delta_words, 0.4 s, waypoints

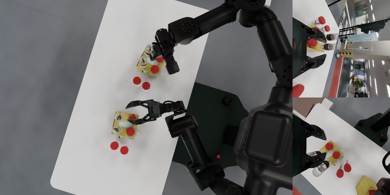R 75 1219 289, 0 100 0, -93 0 -36, 57. L -90 1207 1, -94 32 -14, -15 0 99, 53. Camera 1372, 0 100 7, 100 0 0

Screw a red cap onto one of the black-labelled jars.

R near 1 tipaway 0 close 2 L left 5 near 7 ccw 3 open 1
